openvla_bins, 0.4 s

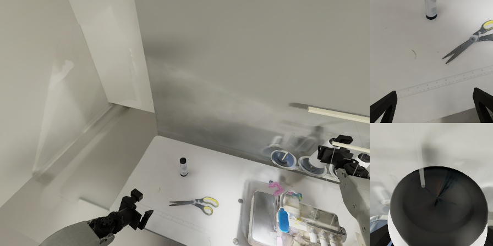R 669 121 859, 25 -34 91, 97 17 -20, 59. L -178 358 783, 43 3 90, 82 39 -41, 88. Base. Camera 975, -2 -71 -71

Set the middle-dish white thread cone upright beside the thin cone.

127 103 106 130 128 127 51 128 128 128 128 128 128 253 128 128 128
